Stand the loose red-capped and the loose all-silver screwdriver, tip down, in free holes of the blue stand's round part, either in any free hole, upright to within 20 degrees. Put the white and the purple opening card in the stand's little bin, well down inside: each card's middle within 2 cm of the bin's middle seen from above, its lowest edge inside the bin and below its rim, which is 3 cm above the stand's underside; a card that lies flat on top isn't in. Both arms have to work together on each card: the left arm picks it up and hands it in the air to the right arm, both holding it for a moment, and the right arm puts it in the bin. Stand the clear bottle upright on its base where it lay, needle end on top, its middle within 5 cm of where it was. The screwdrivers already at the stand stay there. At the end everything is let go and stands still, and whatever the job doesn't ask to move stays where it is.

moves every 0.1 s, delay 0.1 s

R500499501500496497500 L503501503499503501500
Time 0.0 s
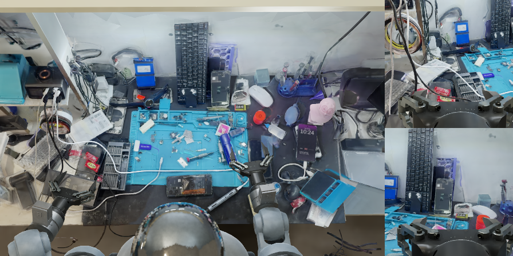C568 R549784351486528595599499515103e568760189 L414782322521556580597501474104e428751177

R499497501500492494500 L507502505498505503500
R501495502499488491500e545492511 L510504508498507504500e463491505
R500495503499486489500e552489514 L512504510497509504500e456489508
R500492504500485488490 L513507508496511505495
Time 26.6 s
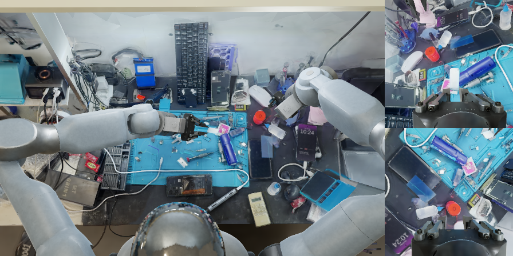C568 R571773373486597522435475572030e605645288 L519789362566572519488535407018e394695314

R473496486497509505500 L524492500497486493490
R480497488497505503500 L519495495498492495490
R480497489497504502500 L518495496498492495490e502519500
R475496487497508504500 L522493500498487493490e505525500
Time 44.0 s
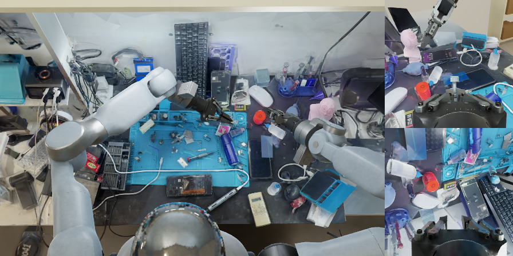C568 R567773376465563569410456494026e629667265 L541785367581553477468508406007e419724321

R471499487502500505500 L503493508492493497495
R472498489503499505500 L503492508492492497495
R475500488502499505500 L503493508493493497495
R483500491501500503500 L501496504495496498495
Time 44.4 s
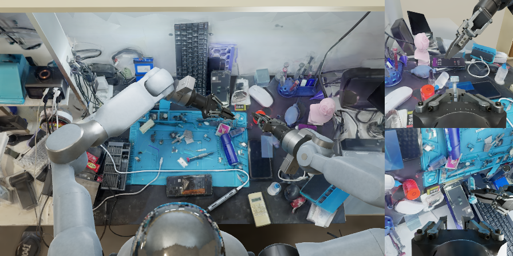C568 R557773372461558571413450492026e630670264 L542782371586547480479498402007e418726320

R486499493501500502507 L502496504496496498495
R487499495501499502507 L502496504496496498495
R488499495501499502505 L501497503497497499495
R490499496501500502500e502506500 L501497503498498499495
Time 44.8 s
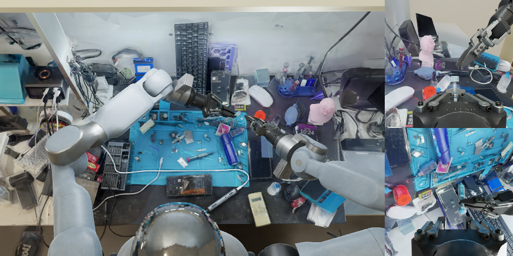C568 R551772369459556572415448492032e630672265 L543781372588544482484492402007e418728319

R491499496 L501496502498498499495
R494500497501500501500 L500498502498498499495
R494499498 L500497501498498499495
R493500497501499501500 L501498501
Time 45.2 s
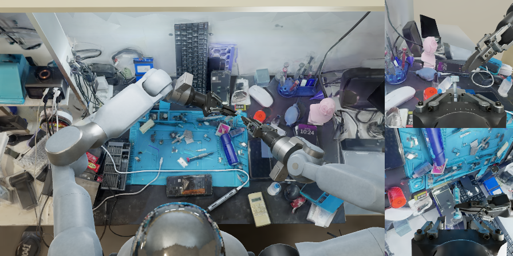C568 R549772368458554573416446491032e631673265 L543780373589542483487489401007e418728319

R493499497 L501497501499499498495
R495500498 L501498501
R497499500
hold
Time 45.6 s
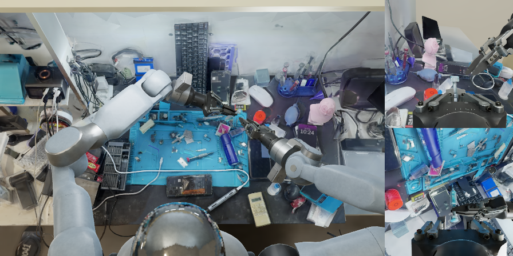C568 R547772367457553573417446491032e630673266 L543780373590541484488488401007e418729318

hold
hold
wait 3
R499502505
R498503511
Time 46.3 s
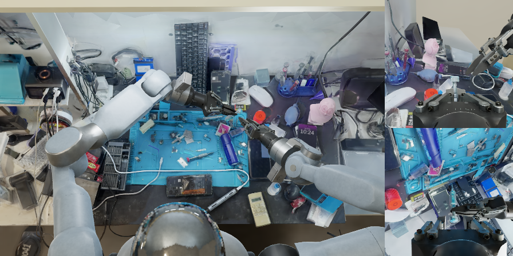C568 R546772367457553573417446490032e630673267 L543779374590541484488488401007e418729318

R498502515501501499500
R498502514
R498503510
R499503509500500499500
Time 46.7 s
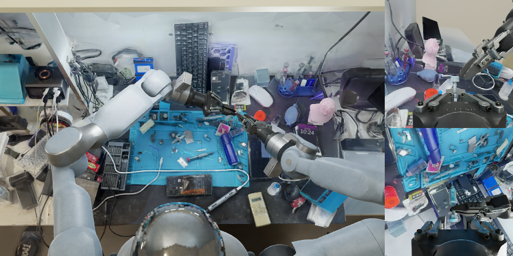C568 R545773372458553574416447491032e628672273 L543779374590541484488488401007e418729318

R500501507
R500501507
R499502507
R498502508
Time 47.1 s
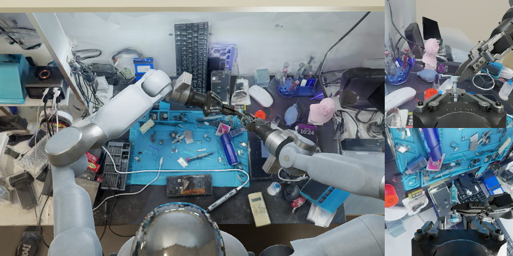C568 R544774375458554573416447491032e626671277 L543779374590541484488488401007e418729318

R499501506
R501500503501500500476
R501499502501500500476
R501500501500500500484
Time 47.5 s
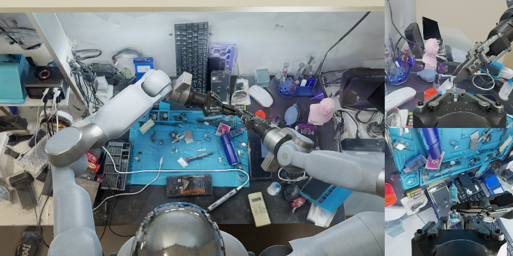C568 R544774376458553574416447490022e625671279 L543779374590541484488488401007e418729318

R500500501500500500491
R500500501500500500491
R500499501500500500491
R500499500
R500499500
R500499500
R500500500
L500500500500500501521
L500500500500500501521
L500499500500500500516
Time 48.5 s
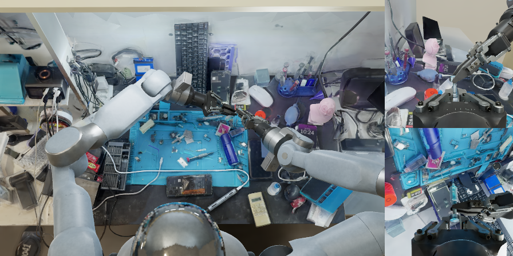C568 R544774377458553573415447490018e625671279 L543779374590541484488488401016e418729318

L500500500500500500505
hold
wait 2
R512499504501499498490 L490498500500499501500
R524498508501497497490 L481495500500499502500
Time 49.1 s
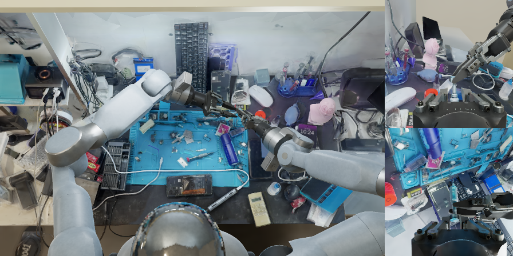C568 R544774377458554573415448490018e625671278 L543779374590541484488488401026e417728318

R535497513501497496490 L481498498500499504500
R538496515502497495490 L488501492500498506500
R538496516502497495490 L491504489501498507500
R538496515502497495490 L491505488501499508500
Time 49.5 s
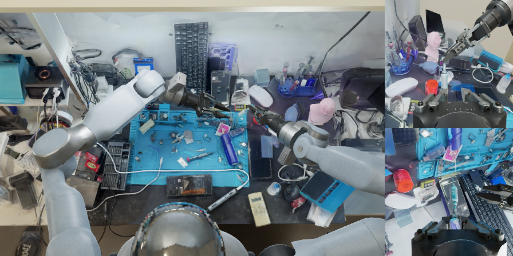C568 R556774381457555571413453484018e627670273 L536780372587547487492487401026e410726316

R538496515502497495490e506505487 L491507487501498509500
R538497514502497495490e506506488 L491507487501497508500
R538495515502497495490 L492508485501498508500
R538495514502497495490 L492508485501498509500
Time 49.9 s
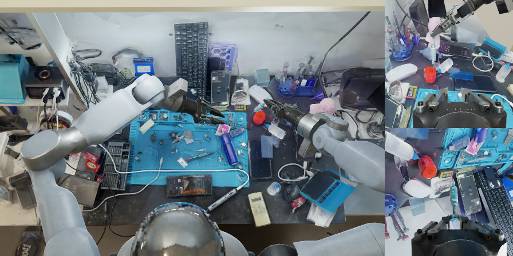C568 R570772386456556570412459477018e629671269 L532783368581558491498487401026e404723315

R538496514502497495490 L492507486501498509500
R538498514501497495490 L492507487501498509500
R539498514501497495490 L492508486501498509500
R539498513501497495490e500503503 L492507486501498508500
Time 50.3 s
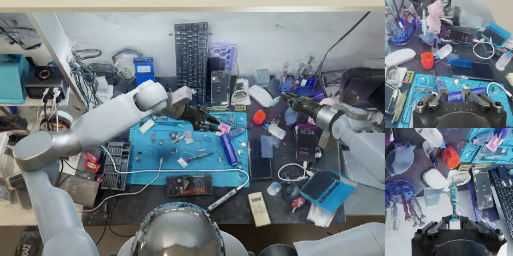C568 R584771391455557569411465471018e629671270 L528787363572569495504488401026e401721314

R539499513501497494490e500504504 L491508487501497508500
R538497514502497495490 L491509488500497509500e497481504
R538497513502497495490 L492508486500498509500e499476507
R538498515502497494490 L490509489502498510500
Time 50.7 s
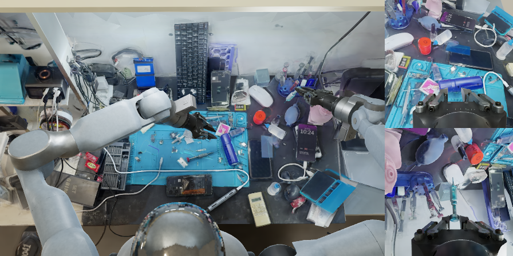C568 R598770396455559567411472465018e628672273 L524792358563578498511489401026e399716314

R537499517501496494490 L491512487501497510500
R530500515501497495490 L492510489501498509500e508463512
R525503519502497494490 L490512490502498510500e515457514
R520508523501495493490 L488516490501496512500
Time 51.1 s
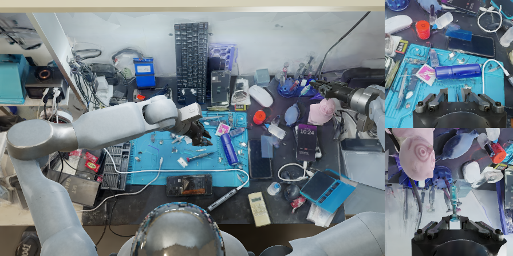C568 R610770402455560566411479460018e625673280 L521796354552586502517492402026e402704318

R510511527501496494490 L489517489501497513500
R502511525502497495490 L492514492501498510500e525470511
R497512518501497496490 L493511494501499508500e522476508
R499507512 L494507498501499505500
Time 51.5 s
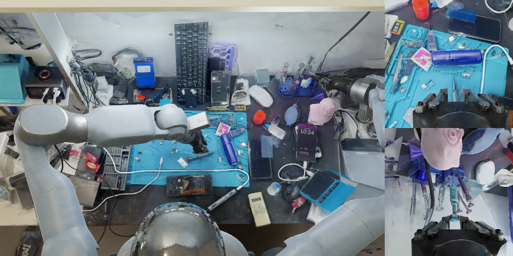C568 R612774412456563564413486454018e619677292 L517803349537593505522496403026e411691323

R498505510501499498490 L497505498501499504500
R497505509 L496506498500499504500e515484504
R496505509500499498490 L498504497500499503500e518479504
R498504507 L496502502501499503500
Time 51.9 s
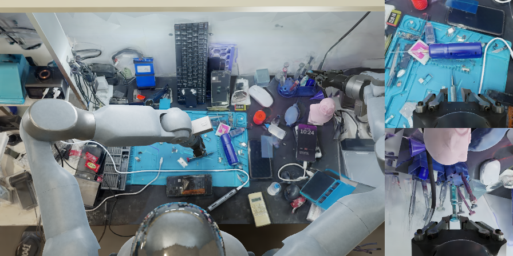C568 R610776416456563564413489452018e616679296 L515806348532595505524497403026e416686325

R498503506 L498503500
R498503505500499499490 L499503499500500502500e516484502
R498503505 L498504499500499502500e520479502
R498502506e499506502 L497501503502499502500
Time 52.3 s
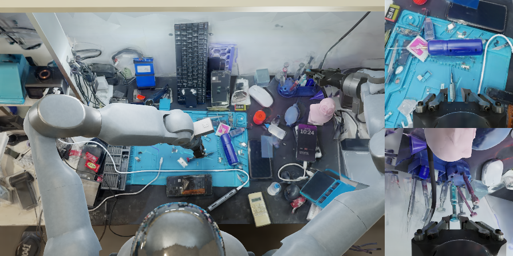C568 R609778418456564564413490451018e615681298 L515807347529596505525498403026e421681326

R498503505501499499490 L496502502501499502500
R500502503 Le512489500
R502501501 Le511489500
L499499503
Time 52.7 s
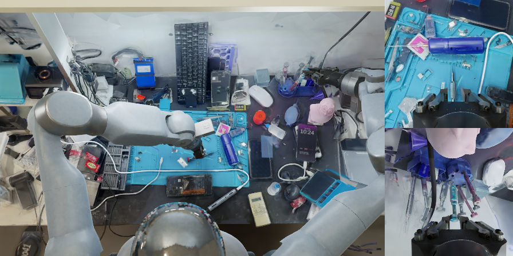C568 R608778419456564564414491450018e614682299 L514808347527596507526499403026e425677326

hold
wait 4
R500502501499501501490
R499504501
R498505501500501502490 Le511489499
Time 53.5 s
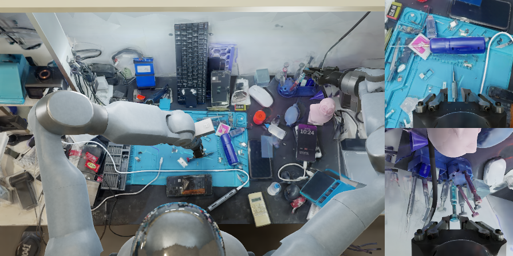C568 R608779420457564564414490451018e614683300 L514808348527596507526500403026e426676326

R498505501 Le513487499
R498505502 L499500502
R498503503
R498503503
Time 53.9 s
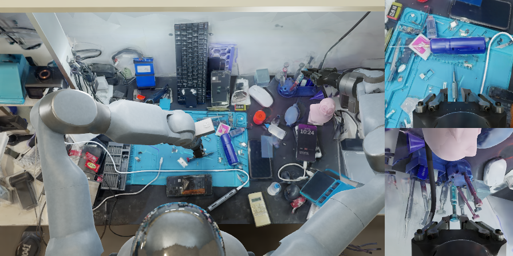C568 R608781420456563564413489451018e614685301 L514808348527596507526500403026e429673326

R499503502
R498503502 L501502500e510493500
R498503502 L501504500500498500500e510496500
R498502501 L501504501
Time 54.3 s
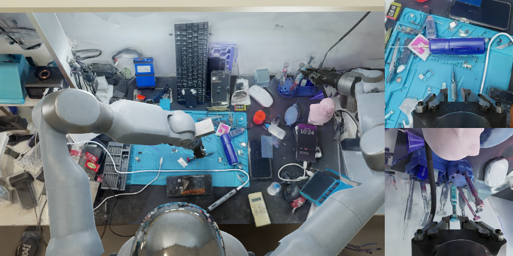C568 R607782421456563564413489451018e613686302 L514808347527596507526499404026e430672326

R499502500 L501505501500498500500
R499503500 L502507500
R499503500 L502506500500498500500
R499503499 L501506500
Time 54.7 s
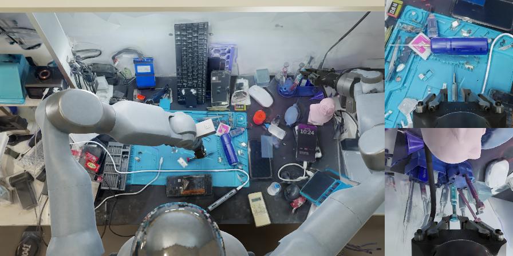C568 R607783421456563564413489451018e613687302 L515810348527596508529500404026e432673326

R499503499 L501506499
R499503499 L501506499
R500502500 L500505500
R500503500 L500505500
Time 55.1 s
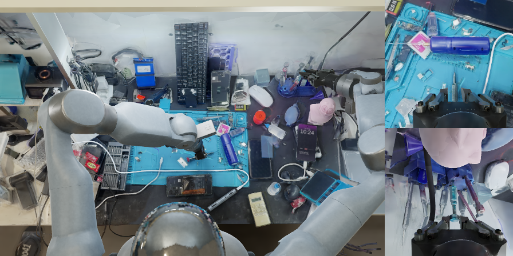C568 R607785421456563564413489451018e613687302 L515812348527596508530500405026e432675327

R499504500 L500506500
R499505499 L500507500
R499502500 L499505500
R499503500 L500503500
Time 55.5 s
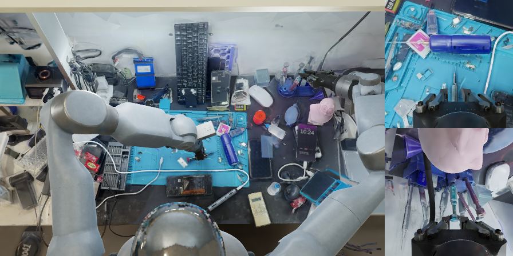C568 R607786421456563564413489451018e612688303 L515814348527596508530500405026e433676327

R499504500 L500503500
R499504500 L500503500
R499504501 L500503499
R499505501 L500503500
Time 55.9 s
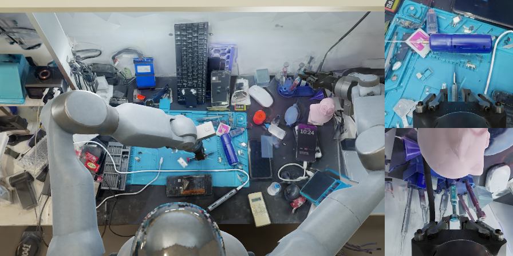C568 R607788421456563564413489451018e612689303 L515815348527596508530500405026e433677327

R499504500 L500503499
R500500500 L500500500
R500500500 L500500500
hold
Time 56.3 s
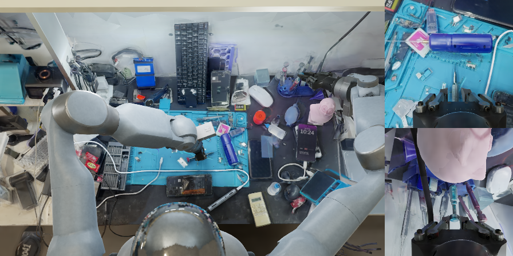C568 R607789421456563564413489451018e612690303 L515815348527596508530500405026e433677327

hold
R500500500500500500514 L500500500500500500480
R500500500500500500510 L500500500500500500480
R500500500500500500507 L500500500500500500487
